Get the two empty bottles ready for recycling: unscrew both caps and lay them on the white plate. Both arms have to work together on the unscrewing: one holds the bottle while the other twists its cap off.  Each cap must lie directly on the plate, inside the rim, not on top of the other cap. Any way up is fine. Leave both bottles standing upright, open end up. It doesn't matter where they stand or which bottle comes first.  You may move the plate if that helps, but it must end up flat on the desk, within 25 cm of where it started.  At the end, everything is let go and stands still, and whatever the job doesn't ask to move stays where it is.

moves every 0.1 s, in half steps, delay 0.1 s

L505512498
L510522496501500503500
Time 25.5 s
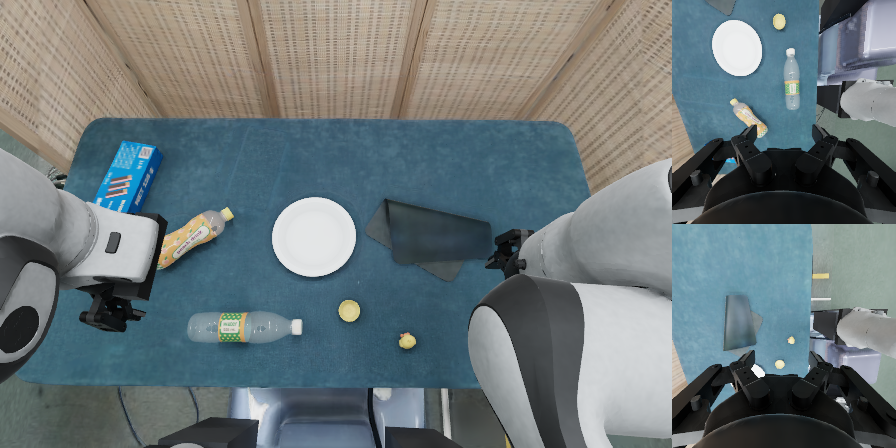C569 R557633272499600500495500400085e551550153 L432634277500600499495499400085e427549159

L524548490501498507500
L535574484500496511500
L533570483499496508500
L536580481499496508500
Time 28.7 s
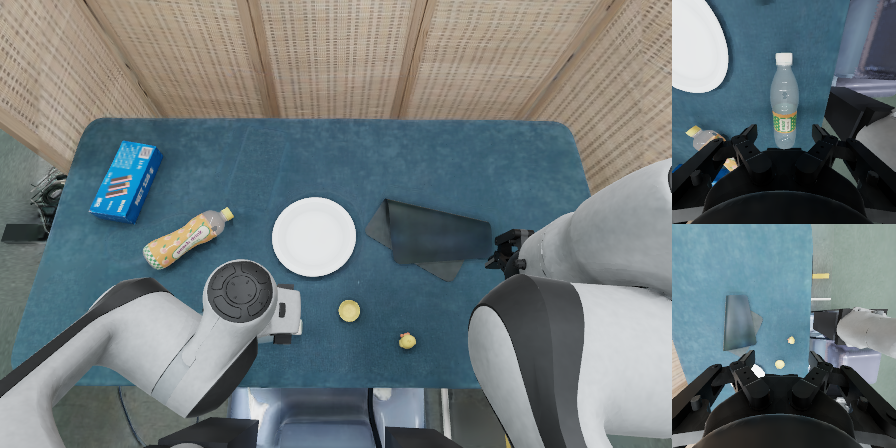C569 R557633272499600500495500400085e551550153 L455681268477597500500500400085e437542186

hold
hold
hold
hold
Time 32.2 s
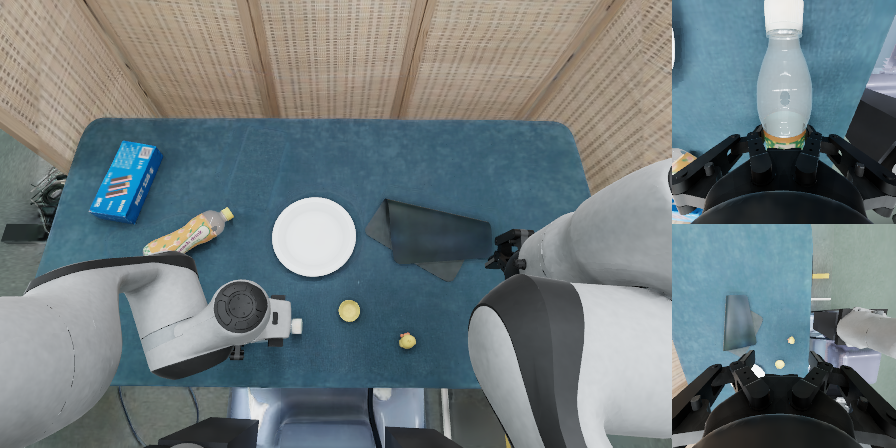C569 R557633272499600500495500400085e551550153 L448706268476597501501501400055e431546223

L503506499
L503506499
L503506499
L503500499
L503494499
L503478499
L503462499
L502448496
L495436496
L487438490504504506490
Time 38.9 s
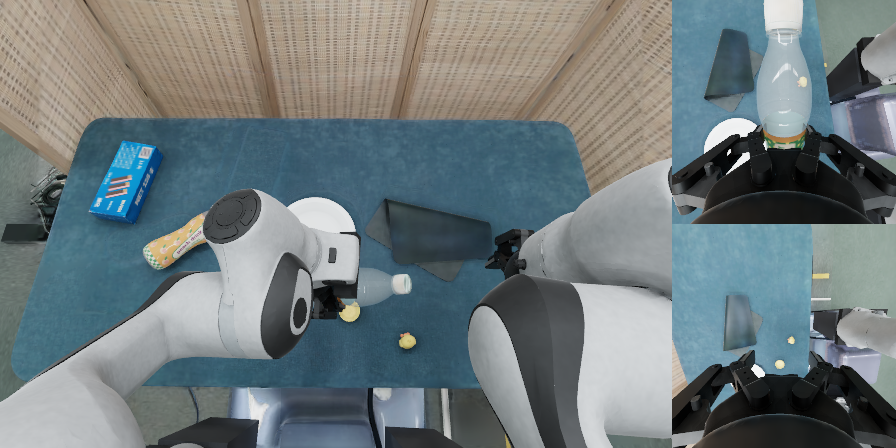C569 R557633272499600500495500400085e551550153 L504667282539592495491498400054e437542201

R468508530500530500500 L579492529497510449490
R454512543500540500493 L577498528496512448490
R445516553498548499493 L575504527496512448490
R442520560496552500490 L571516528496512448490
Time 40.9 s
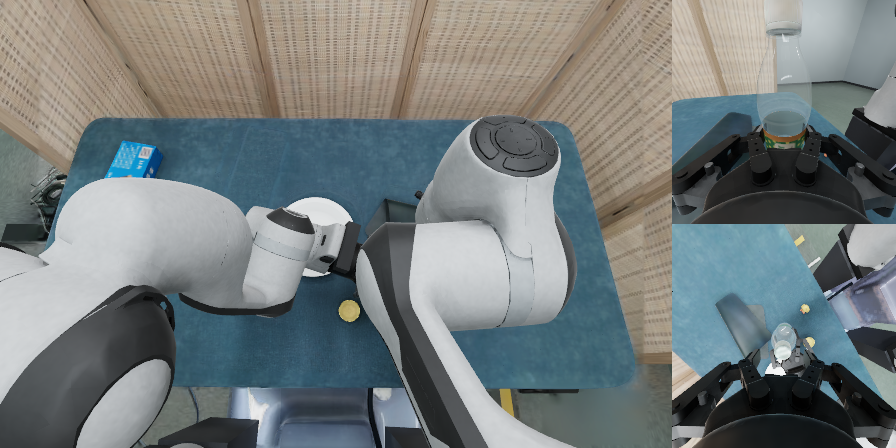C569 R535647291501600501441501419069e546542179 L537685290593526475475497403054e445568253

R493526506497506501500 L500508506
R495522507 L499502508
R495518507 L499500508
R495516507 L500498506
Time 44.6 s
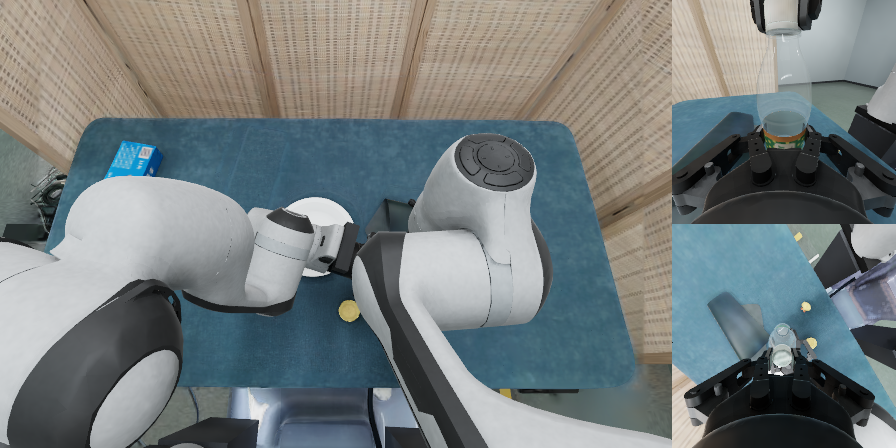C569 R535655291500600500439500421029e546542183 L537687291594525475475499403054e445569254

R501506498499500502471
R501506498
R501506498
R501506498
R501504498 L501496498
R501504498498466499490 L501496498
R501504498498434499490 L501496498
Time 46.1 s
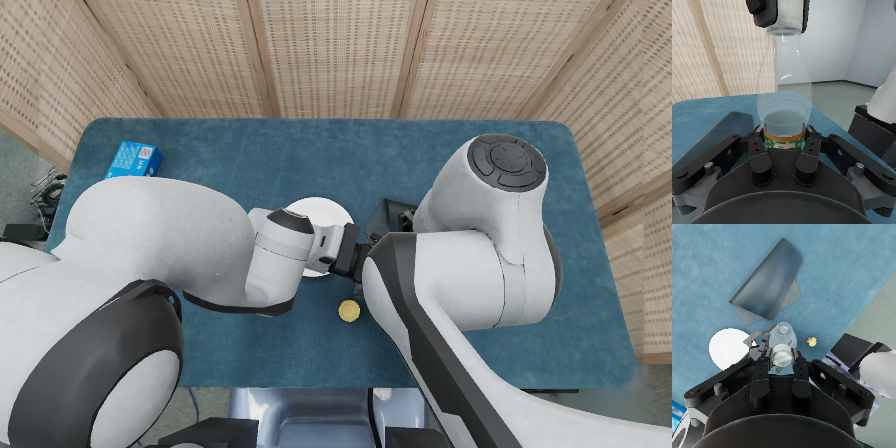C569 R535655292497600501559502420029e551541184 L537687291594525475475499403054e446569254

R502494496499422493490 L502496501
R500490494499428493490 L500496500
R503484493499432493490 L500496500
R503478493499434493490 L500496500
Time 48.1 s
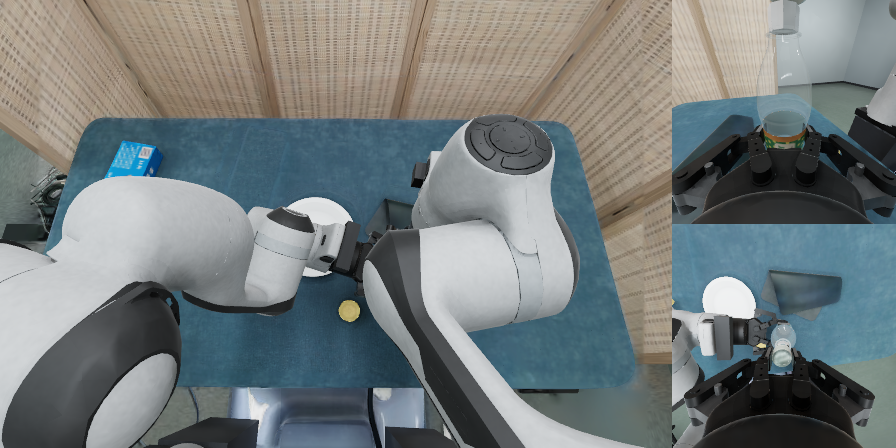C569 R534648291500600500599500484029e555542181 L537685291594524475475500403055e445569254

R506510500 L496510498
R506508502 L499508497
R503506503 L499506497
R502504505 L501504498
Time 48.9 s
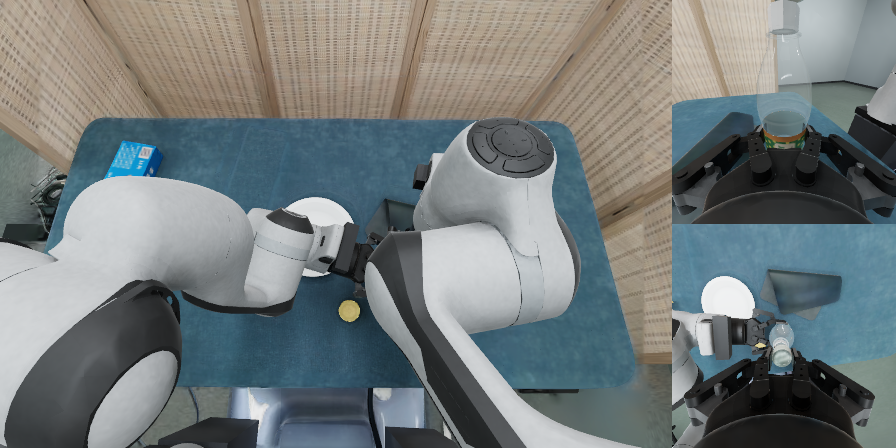C569 R534648291500600500599500483029e555542181 L537687291594525476475499403055e445569254

hold
hold
hold
hold
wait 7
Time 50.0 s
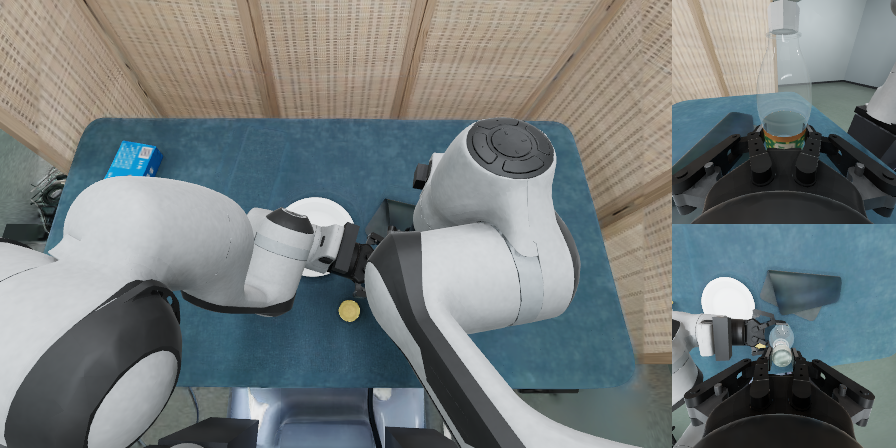C569 R534649291500600500599500483029e555542181 L537687291594525475475499403055e445569254

hold
hold
hold
hold
L500500500500500500531
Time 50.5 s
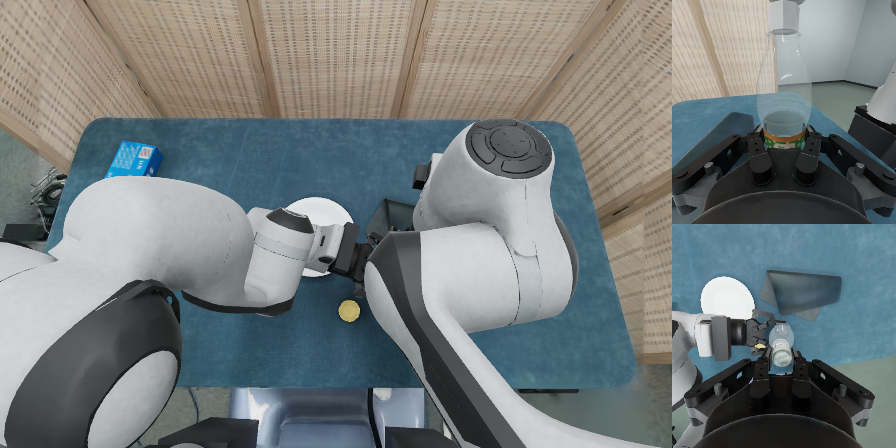C569 R535649291500600500599500483029e555542181 L537686291594525475475499403055e445569254

L500500500500500500531
L500500500500500500531
L500500500500500500525
L500500500500500500513
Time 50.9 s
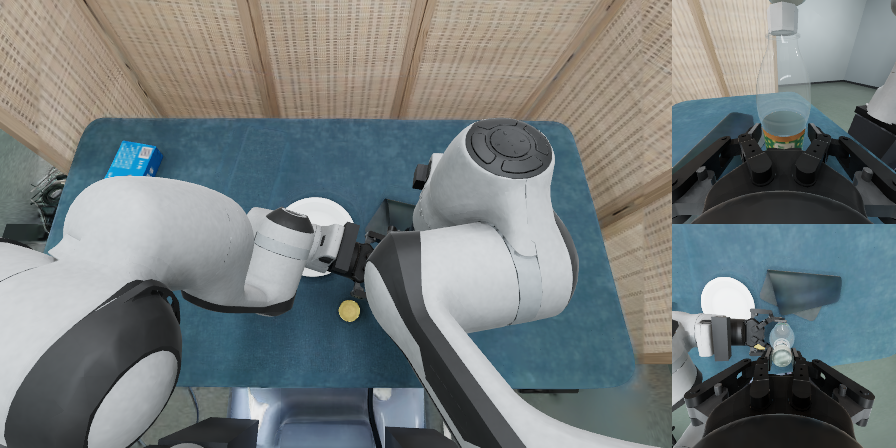C569 R535649291500600500599500483029e555542181 L537686291594525475475499403078e445569254

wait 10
L491498501
L483496504
L461490510
L442484515
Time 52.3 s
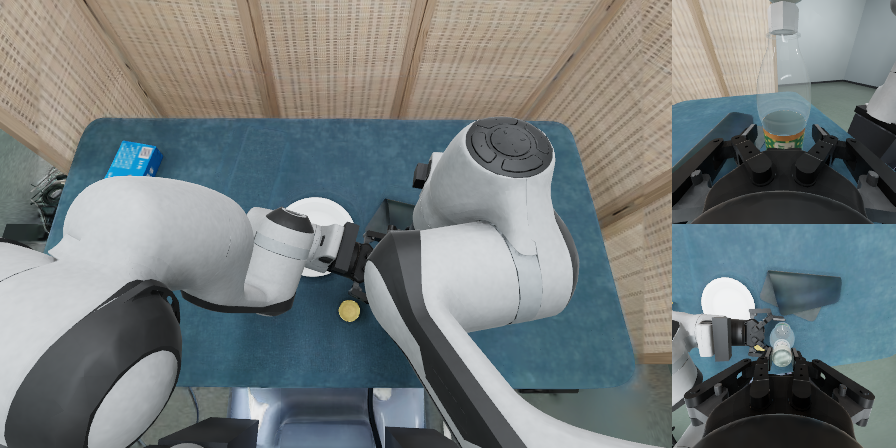C569 R535649291500600500599500483029e555542181 L536687291593525475474499403085e445569254

L420476521499496502500
L404468523500492506500
L413466516500492506500
L411464506499488513500
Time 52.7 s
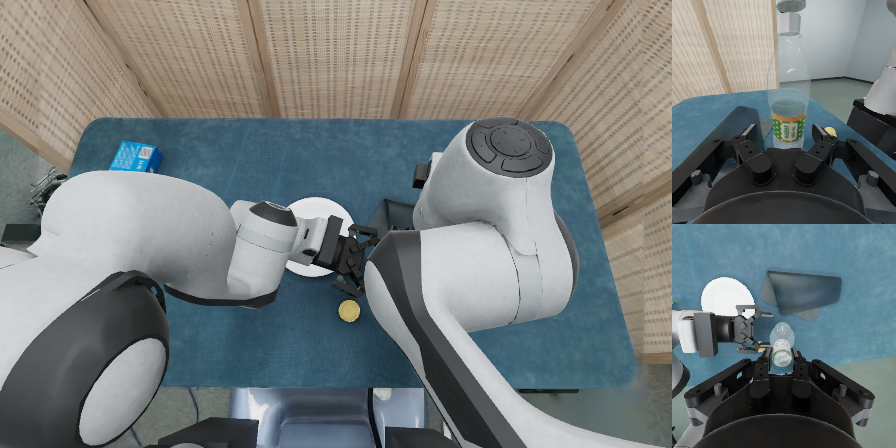C569 R535649291500600500599500483029e555542181 L527687296593528477476501403085e442568254

L407464500499486519500
L414470494498486521500
R500496500 L406474496499482528500
R500492500 L401476498499478532500
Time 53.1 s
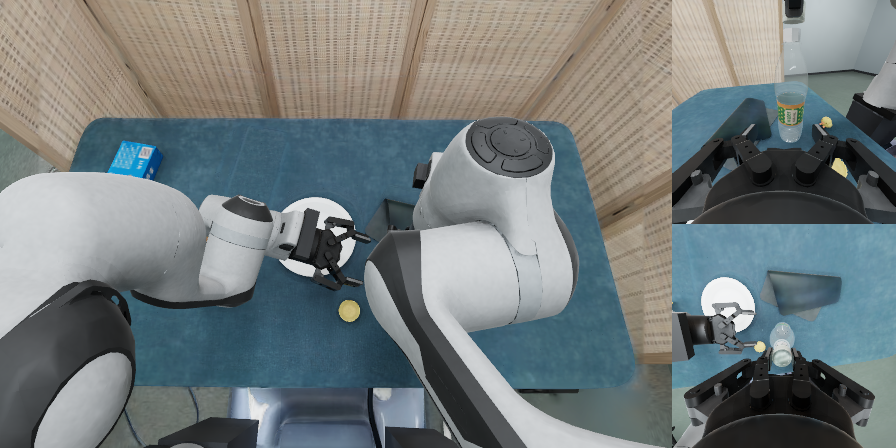C569 R535649291500600500599500483029e555542181 L515685299592535483481501402085e439563249

R500490500 L404480497499478532500
R490486504 L399478497499476534500
R479484509 L396480495499476534500
R474484511 L401482493498476532500
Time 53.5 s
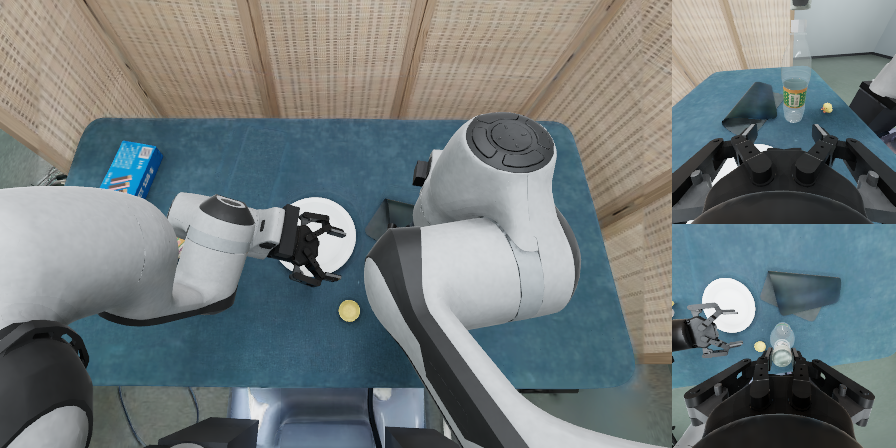C569 R534647292500600500599500483029e554542182 L503685302587550492490501400085e437556242

R455486520 L398482494497476533500
R436490528 L396482493494474534500
R429494531 L403484494495476533500
R415504536497506503490 L405482495494476530500
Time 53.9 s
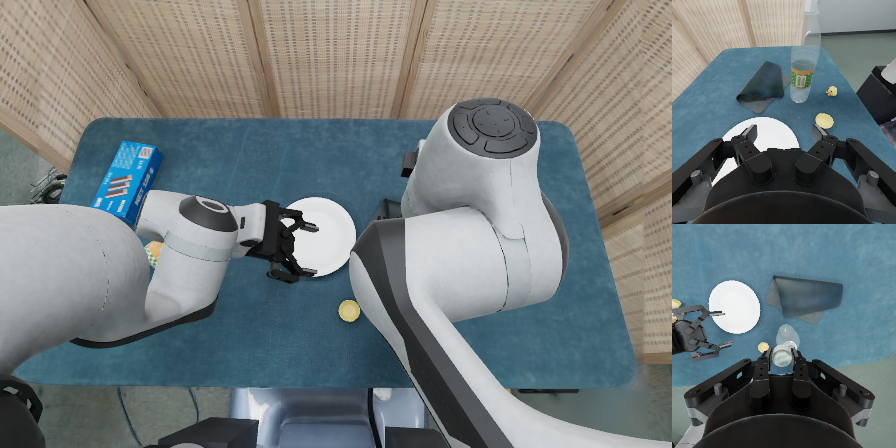C569 R529645294501600501599499486029e553541184 L489685305577564501500501400085e435551234

R409514540497506503490 L405484493494476530500
R404520542497508503490 L404486492494474530500
R406536543498508504490 L401488493491474531500
R408548544498508504490 L399488492491474533500
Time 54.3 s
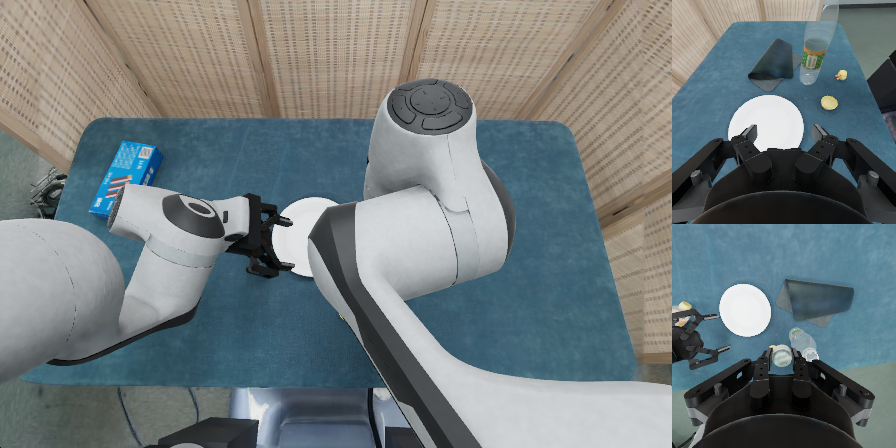C569 R518646299502600500599498486029e551541192 L476684308566575508510501401085e434548228

R417554543500506504490 L404486492491474531500
R427564539500506504490 L406486491492474529500
R434572538502506505490 L409488490490474528500
R438578535503508503490 L407490489490474528500
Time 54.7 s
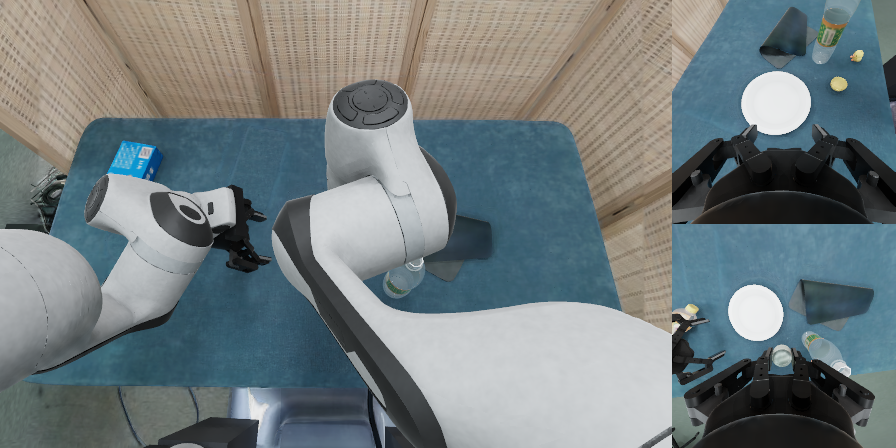C569 R507654304501600499599498486029e547543203 L463684311551585511519501402085e433547224

R454558526503508503490 L430490486491478520500
R455560525504508502490 L430490486492478518500
R456560527504506502490 L424492484491478522500
R451568529504506500490 L414492488489474526500
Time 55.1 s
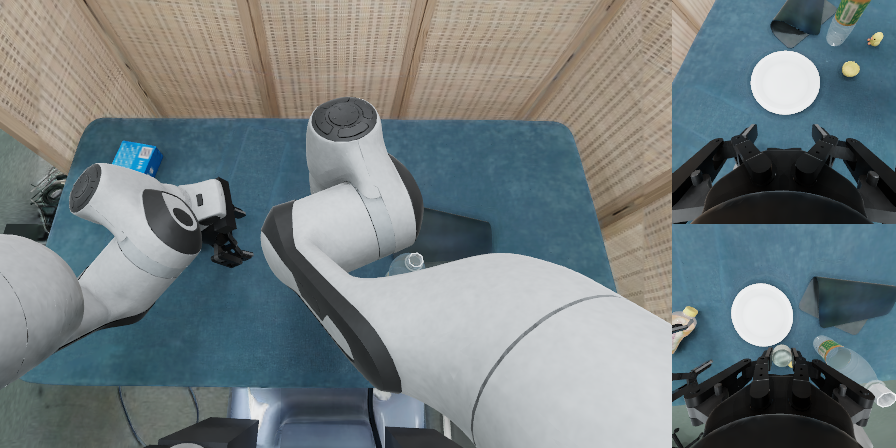C569 R501665307500600498599500485029e544545214 L453683313539591512527501404085e431546223

R459554526504504500490 L430492486492478518500
R458562528504506500490 L427490487490476518500
R457568530504506500490 L423492487489476521500
R456576532506506500490 L411492491487474525500
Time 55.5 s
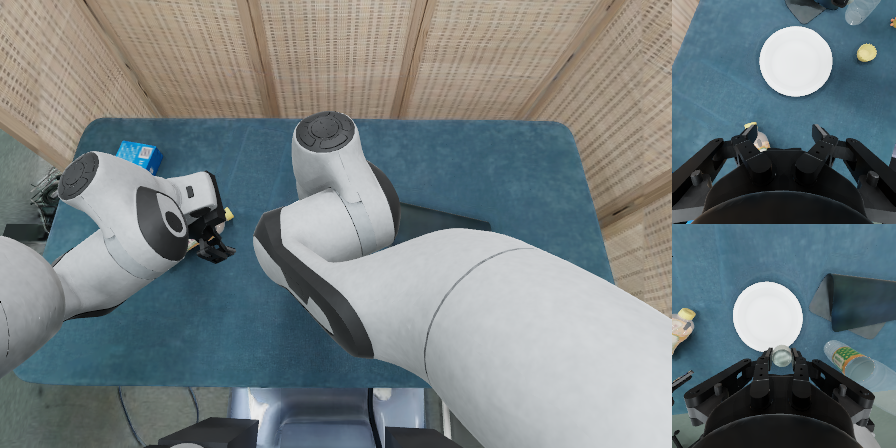C569 R495675310500600497599500485029e540549222 L442683314527596510535500406085e430546222

R457584530504504500490 L406490496487472527500
R461588527504504500490 L407488500487472525500
R466582525504504500490 L413490500486472522500
R474558521507506499490 L436492497488478514500
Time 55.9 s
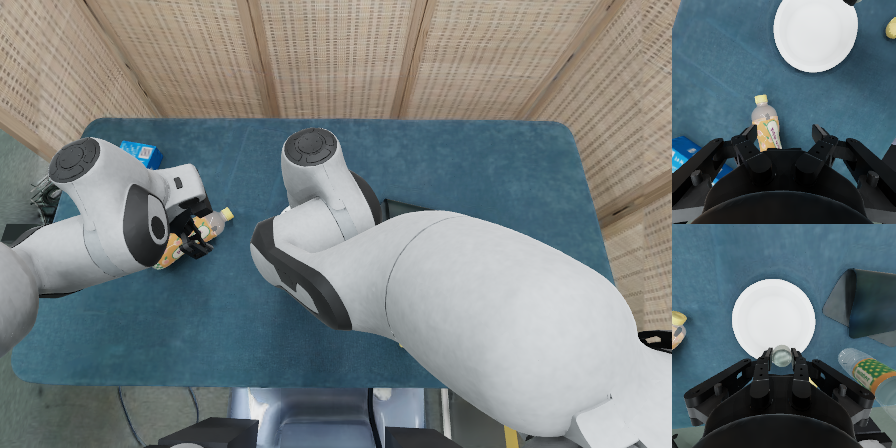C569 R490687312500600497599500485029e537554231 L429682315512599508544502410085e428546222

R481544520507506499490 L446496495488480512500
R486532518507506499490 L454502496486482512500
R489526517507506499490 L457504495486482512500
R493522517507506499490 L460506496487484510500
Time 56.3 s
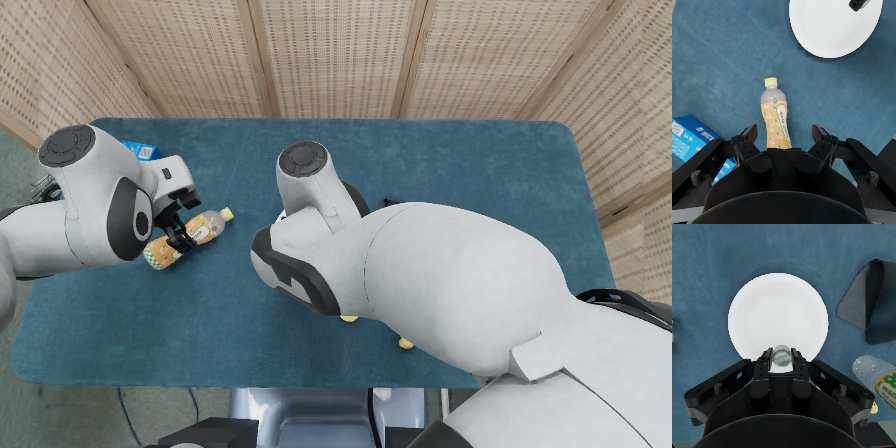C569 R488696313500600497599500485029e534559237 L421681316504600505550502413085e427546222

R493520517507504499490 L463506495490486509500
R496514516507504499490 L470506494491488507500
R496514516507504499490 L473506493491488507500
R496512516507506499490 L475506492491488505500
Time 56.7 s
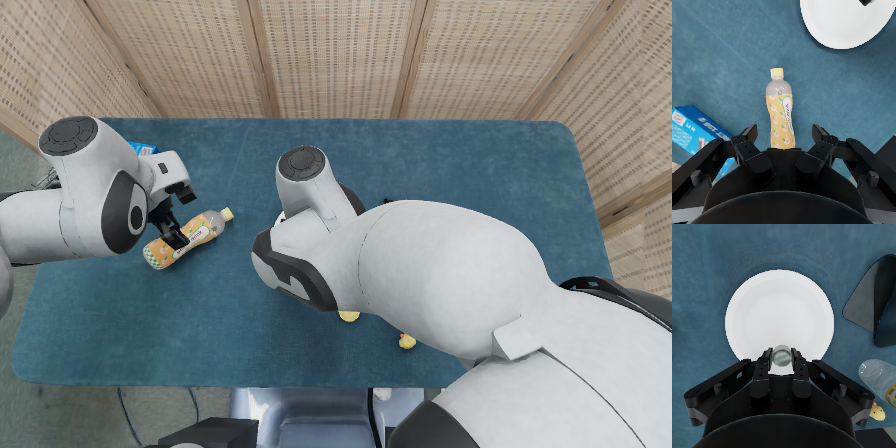C569 R487700313500600496599500485029e533561240 L417681317499600502552502415085e427546224

R496512516509506499490 L473504491491486507500
R496512516509506499490 L473504491491486505500
R496508514507504499490 L478504491491488505500
R498502514507504499490 L484504491493490501500
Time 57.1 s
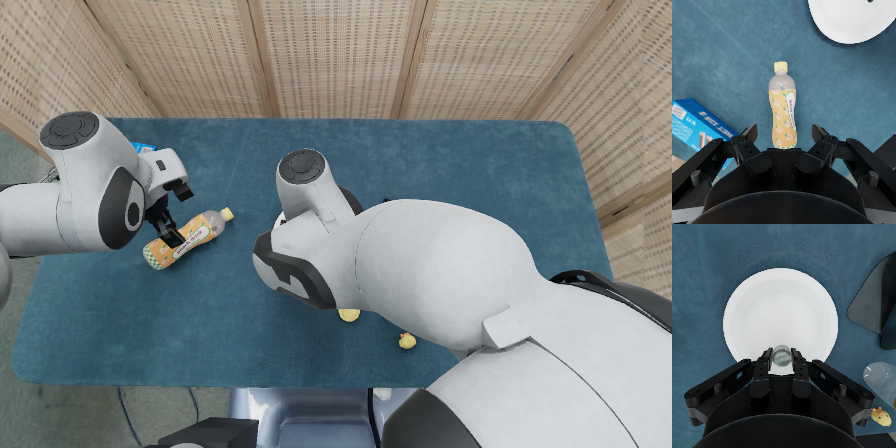C569 R486702314499600497599500485029e533562241 L414681318496600500554502416085e427547225

R498498514507504499490 L489504489495492502500
R498494514507504499490 L492504488495492502500
R499494513507504499490 L492504488495492502500
R499494513507504499490 L492504488496492500500
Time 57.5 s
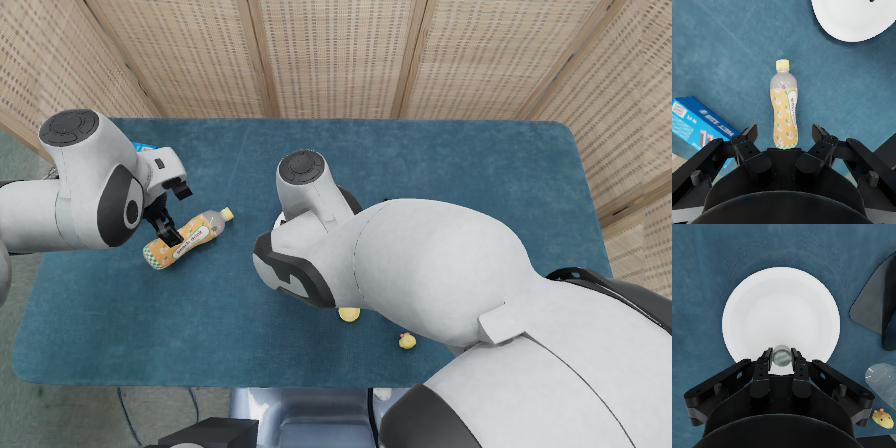C569 R486703314499600497599500485029e533563242 L413681318496600499555502416085e427547226

R500496511507504499490 L494504489496494500500
R500496506504504500490 L494502493
L497502497
hold
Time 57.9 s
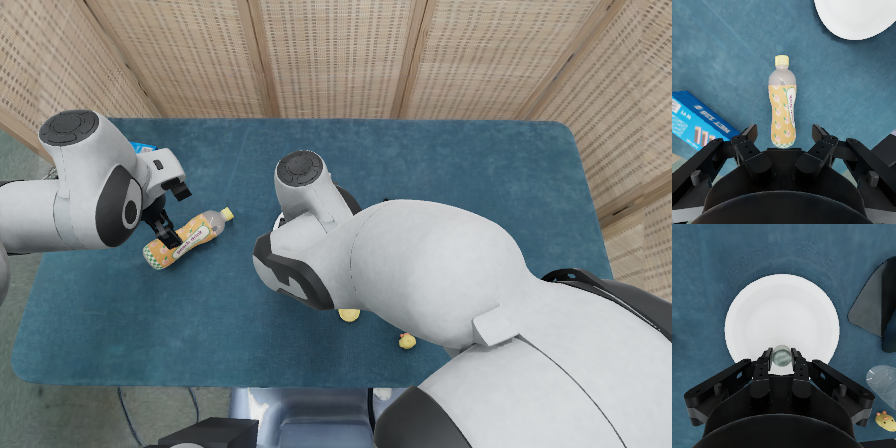C569 R486703316500600499599500483029e532563241 L413681316496600497557500418085e427547226

R503498499
R503498497
R503498497
R502498496
R502498496
R502498496
R502498496
R502498496
R502498496 L502508501
R502498496 L503518503
R502498496 L505538509
L507556514
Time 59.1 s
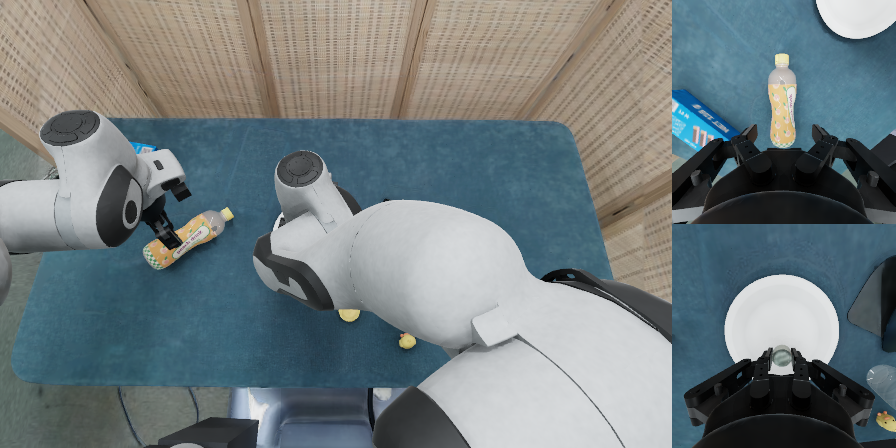C569 R486703316500600500598500483029e532563241 L412682316495600496558499418085e427548227

R501498498 L508576518
R501500498 L508592518
R500506500 L506594516
R500510500 L505592513
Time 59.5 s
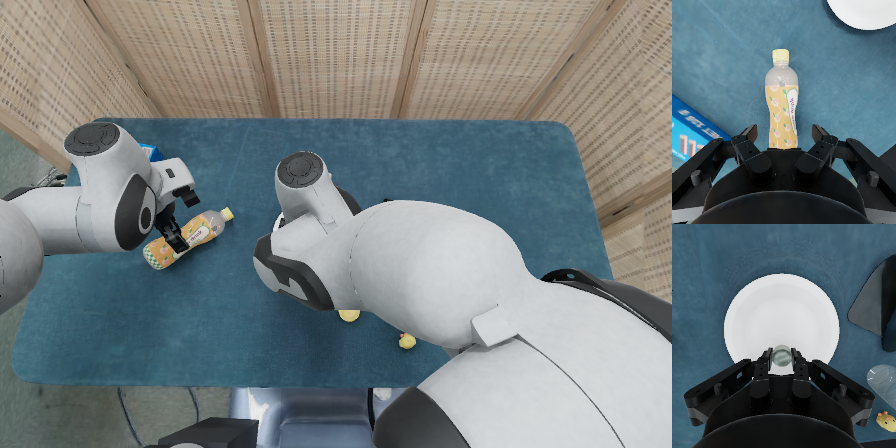C569 R486703315500600500598500483029e532563241 L413692317494600495556499417085e427551234

R498518499 L504576512504496495500
R498524499 L502562512504494495500
R497528501 L502544512507494494500
R497532503 L504530512507494494500
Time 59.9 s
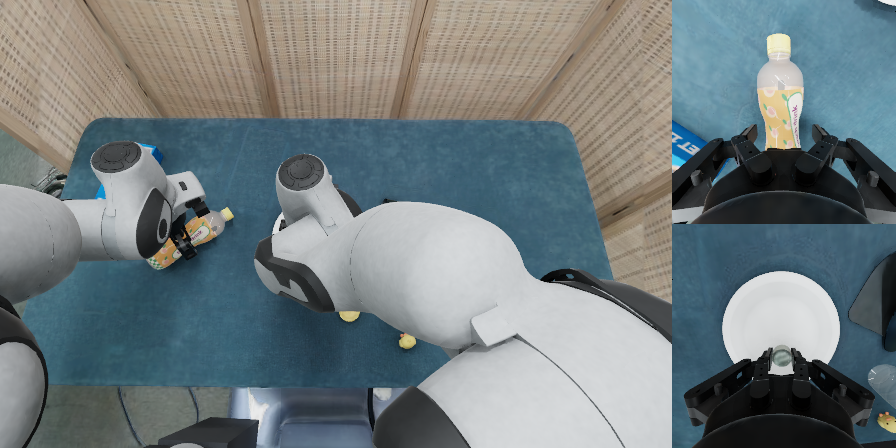C569 R486704315500600500598500483029e532563241 L413704317493600494556499417085e428556243

R496532505 L504518510507496494500
R495530507 L505510509506496496500
R494526508 L505504509506496496500
R496522509 L507502509506496496500
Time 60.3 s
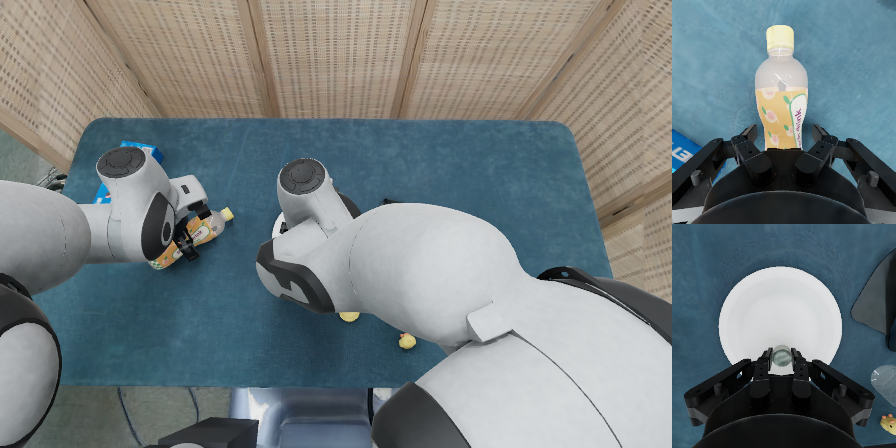C569 R486706314499600500598501483029e532564242 L412707317493600494556499417085e428558245

R496520509501500498515 L507500509507496494460
R496518509501500498515 L505500509507496494460
R496518509501500498515 L504502506504498495460
R496518509500500500509 L502502501503500497460
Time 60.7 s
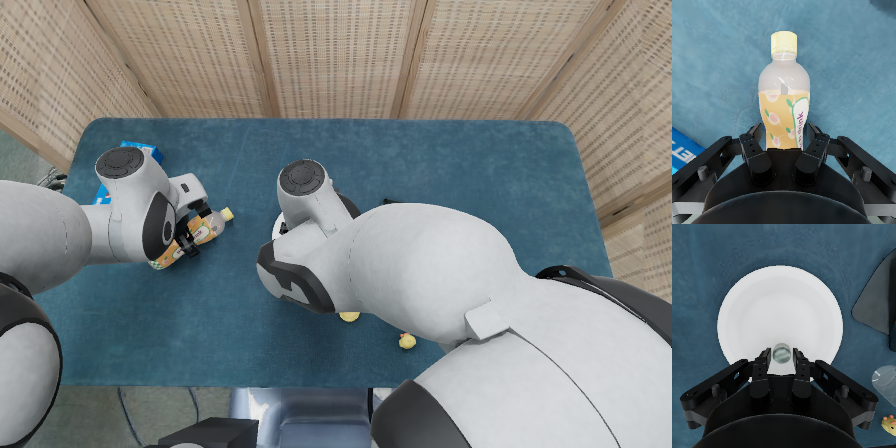C569 R486706314500600500598500483040e531564242 L413707318495600496558500419063e428558245

R494514510 L501502498501502498460
R494508510 L499502497501502498460
R494502508 L499502497500502500460
R496498505 L499502497500502500460
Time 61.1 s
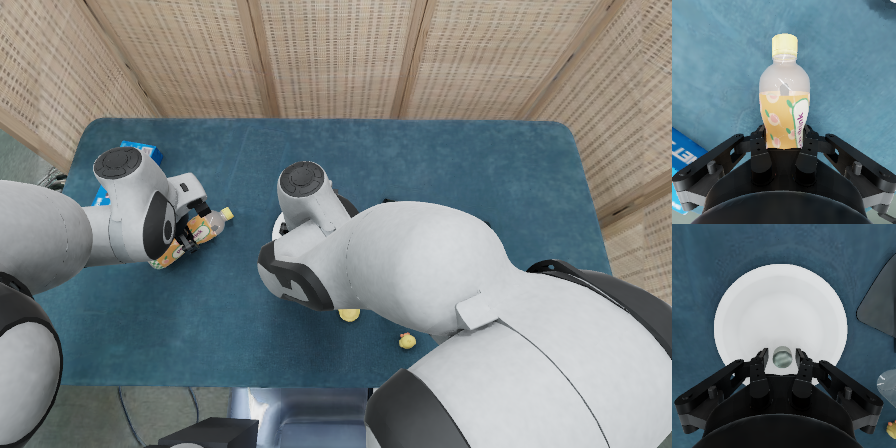C569 R486709315500600500598500482044e531565244 L413707318496600497558500419048e428558245

R500496500
R502496496 L499502497
R503496497 L500502496
R504496495 L500502496
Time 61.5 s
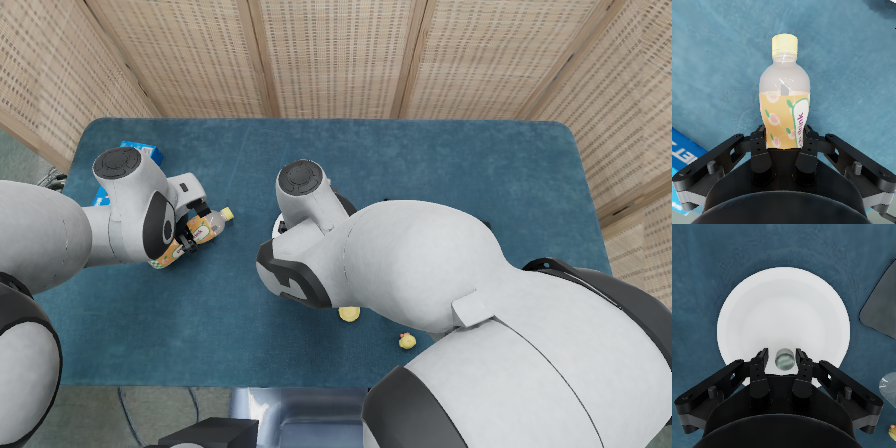C569 R485709316499600500598501483044e530566244 L413707319496600497558500418048e428558245

R504488495 L500496496
R504478495 L500490496
R504454495 L500474496
R504430495 L500458496
R505402493498500499510 L500446496
R504384491498500499510 L500436496
R502384486497500501509 L499434491
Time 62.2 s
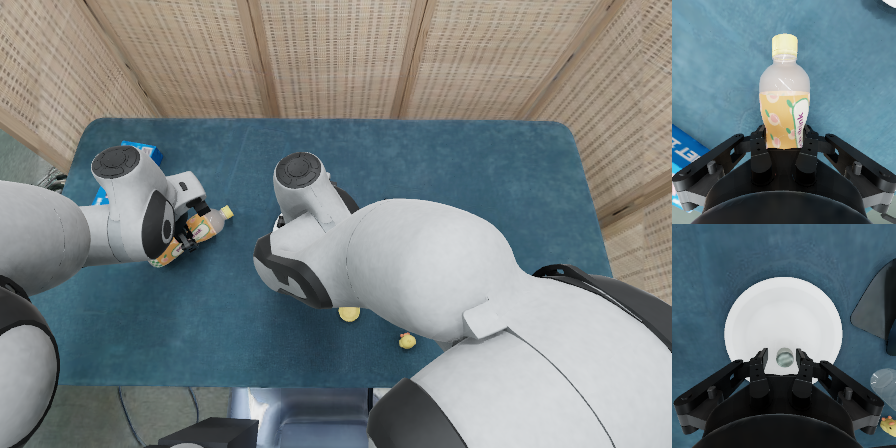C569 R486703317500600501598500483050e531563241 L413705319496600498558501418048e428558244

R501394481497500501510 L498440488
R502414479497500503510 L497450486
R503432477494500504508 L496458483
R504448476494500504500 L496464483
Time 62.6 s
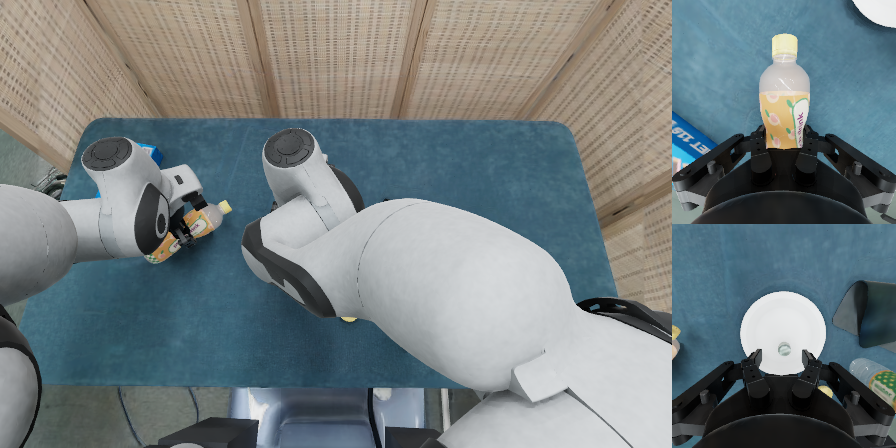C569 R485688318502600502599498483064e534557235 L414700320497600499558501418048e428555241

R502458475494500504500 L495468485
R501466477493500506500 L495470485
R499468476495500507500 L496470488
R501468477495500507500 L496472488
